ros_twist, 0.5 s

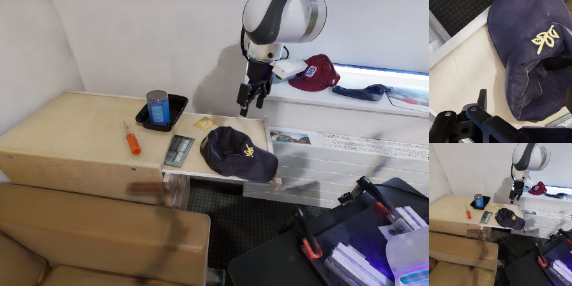R 521 54 116, -8 7 -99, -37 92 9, 89. Camera 62 429 478, 66 -36 -66, -43 -90 6

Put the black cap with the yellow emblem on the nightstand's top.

twist: {linear: {x: 0.007, y: 0.006, z: -0.035}, angular: {x: 0.02, y: -0.01, z: 0.09}}
gripper: {position: 0.089}
